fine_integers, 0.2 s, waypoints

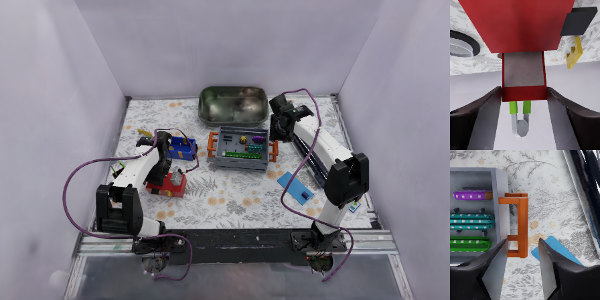R 372 -172 159, 47 -6 -88, -10 -99 1, 39. L 243 371 116, 5 35 -93, -98 19 2, 56. Camera -196 38 975, 54 1 -84, 0 -100 -1
37218,-17177,15949,30084,-1504,7639,3938,24291,37064,11558,-18124,22021,3539,5561

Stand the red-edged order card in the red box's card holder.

37214,-17179,15933,30083,-1501,7623,3914,24313,37079,11744,-18114,21986,3499,5010
